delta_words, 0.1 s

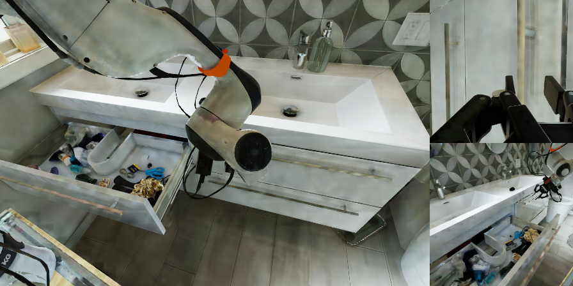R 18 522 482, -11 73 68, 23 -65 73, 36. Camera 450, -4 71 70, 100 6 0

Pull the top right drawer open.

R right 2 down 4 away 1 tipaway 0 close 1
